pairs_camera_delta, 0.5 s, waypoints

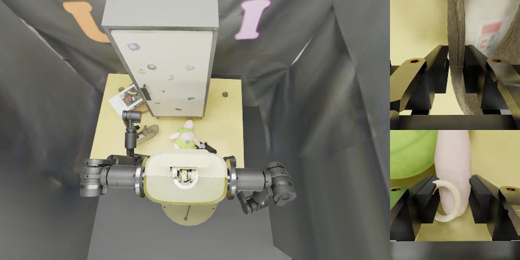R 30 117 1427, -38 -26 89, 81 -55 19, 28. L -451 47 1384, -13 39 91, 64 73 -23, 14. Camera 1421, 1 -31 -95

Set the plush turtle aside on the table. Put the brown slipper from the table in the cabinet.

R: position x=+3 y=+0 z=-9 rotation rx=+0.0 ry=+0.3 rz=-0.2 grip=+24 | L: rotation rx=+0.0 ry=+0.0 rz=+0.0 grip=-14
